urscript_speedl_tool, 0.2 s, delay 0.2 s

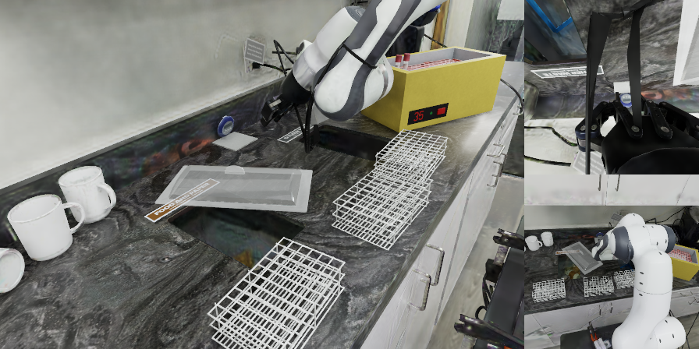R 1 329 864, -51 73 46, -70 -3 -72, 40. Camera 414, -3 49 87, 100 7 0

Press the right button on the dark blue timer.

speedl(in_tool([-0.019, 0.005, 0.049, -0.02, -0.11, -0.03]), a=5)
rq_move(140)
